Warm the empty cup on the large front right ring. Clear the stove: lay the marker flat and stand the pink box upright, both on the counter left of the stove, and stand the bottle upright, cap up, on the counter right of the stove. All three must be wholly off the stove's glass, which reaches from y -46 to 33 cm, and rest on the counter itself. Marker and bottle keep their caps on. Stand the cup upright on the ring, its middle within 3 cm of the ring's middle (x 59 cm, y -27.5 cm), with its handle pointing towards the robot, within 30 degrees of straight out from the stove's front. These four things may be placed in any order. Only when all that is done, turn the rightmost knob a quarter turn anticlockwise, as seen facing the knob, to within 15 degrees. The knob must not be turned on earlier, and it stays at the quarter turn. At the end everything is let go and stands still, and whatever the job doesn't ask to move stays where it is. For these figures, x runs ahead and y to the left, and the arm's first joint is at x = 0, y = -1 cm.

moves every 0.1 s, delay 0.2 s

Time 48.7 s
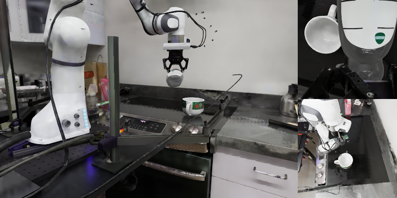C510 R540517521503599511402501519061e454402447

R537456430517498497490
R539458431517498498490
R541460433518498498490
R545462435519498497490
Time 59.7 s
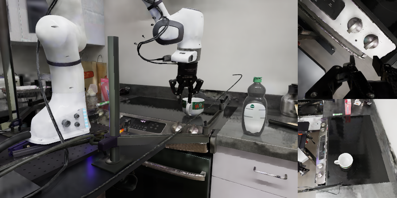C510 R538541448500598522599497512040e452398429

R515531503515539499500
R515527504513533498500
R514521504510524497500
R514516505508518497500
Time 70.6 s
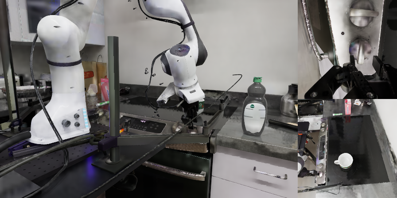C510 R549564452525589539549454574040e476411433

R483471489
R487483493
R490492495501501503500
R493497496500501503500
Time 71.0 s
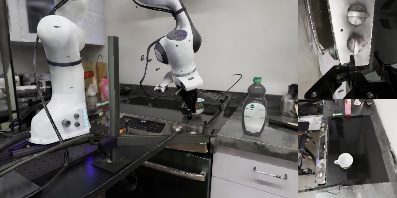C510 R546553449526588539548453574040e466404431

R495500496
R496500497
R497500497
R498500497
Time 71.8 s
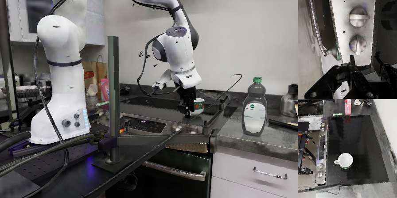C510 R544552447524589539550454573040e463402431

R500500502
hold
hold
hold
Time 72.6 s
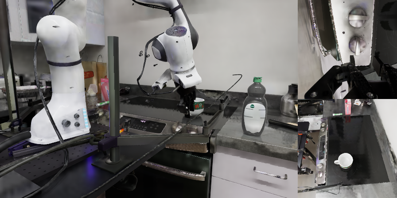C510 R544551448524589539550454573040e463402430

hold
hold
hold
hold
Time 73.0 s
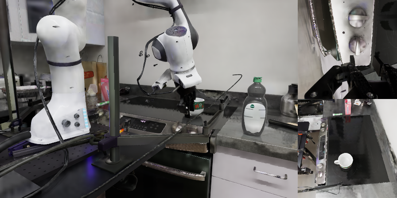C510 R544551448524589539550454573040e463402430

hold
hold
hold
hold
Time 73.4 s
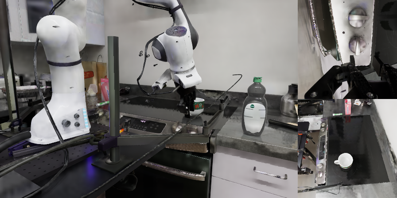C510 R544551448524589539550454573040e463402430

done
